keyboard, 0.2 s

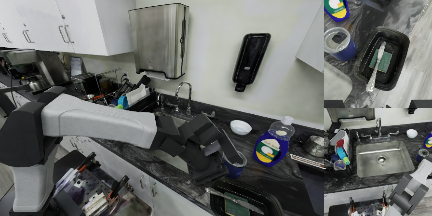R 127 409 215, 65 76 -1, 0 -1 -100, 30. Camera 721, -1 52 85, 100 3 0

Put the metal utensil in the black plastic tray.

> x1
